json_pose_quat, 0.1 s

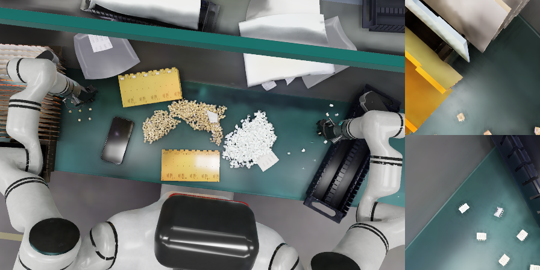R 307 -403 10, 1 0 -100, -74 -68 -1, 8. L 324 420 8, 0 0 -100, 71 -70 0, 4. Camera 200 9 893, 5 0 -100, 12 -99 0
{"right": {"position": [0.307, -0.403, 0.010], "rotation": [0.002, -0.916, 0.402, -0.003], "gripper": 0.008}, "left": {"position": [0.324, 0.420, 0.008], "rotation": [0.002, -0.923, -0.385, 0.000], "gripper": 0.004}}

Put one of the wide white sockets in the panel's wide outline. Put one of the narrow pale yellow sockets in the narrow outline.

{"right": {"position": [0.303, -0.399, 0.024], "rotation": [0.001, -0.916, 0.402, -0.002], "gripper": 0.000}, "left": {"position": [0.323, 0.418, 0.022], "rotation": [0.002, -0.923, -0.384, 0.001], "gripper": 0.000}}
